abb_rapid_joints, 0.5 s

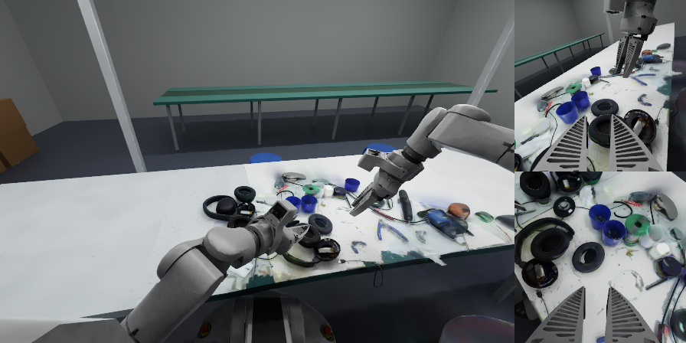R joints -32 -66 -49 -98 12 -52 71, 314 -300 109, 21 31 -93, 88 -47 4, 39. L joints 90 22 34 -139 4 55 -13, 234 -96 118, 68 -59 -43, -71 -66 -22, 39. Base. Camera -237 26 578, 86 1 -51, 2 -100 0
T_ROB_R: MoveAbsJ [-32.2,-65.8,-48.8,-98.1,12.1,-51.8,71.2], vmax, fine, tool0;
T_ROB_R: g_MoveTo 38.6;
T_ROB_L: MoveAbsJ [89.7,22.0,33.8,-138.9,4.1,55.4,-13.0], vmax, fine, tool0;
T_ROB_L: g_MoveTo 38.7;
Set_base [0.0,0.0,0.0];

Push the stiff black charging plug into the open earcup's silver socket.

T_ROB_R: MoveAbsJ [-23.3,-66.0,-61.3,-96.3,8.9,-44.0,75.4], vmax, fine, tool0;
T_ROB_R: g_MoveTo 34.9;
T_ROB_L: MoveAbsJ [88.3,23.2,41.1,-138.2,6.0,53.8,-13.1], vmax, fine, tool0;
T_ROB_L: g_MoveTo 25.1;
Set_base [-0.3,-0.2,0.0];
